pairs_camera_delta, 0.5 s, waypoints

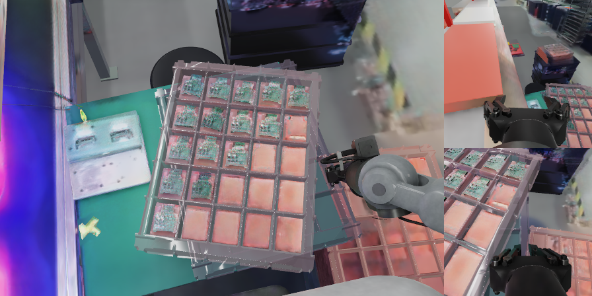R 265 51 1035, -8 -2 100, 96 -25 8, 19. L -382 -15 508, 7 -47 88, 100 4 -6, 89. Camera 987, 0 -44 -90

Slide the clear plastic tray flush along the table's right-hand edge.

R: position x=-3 y=-3 z=-1 rotation rx=+0.2 ry=-0.1 rz=+0.0 grip=-19
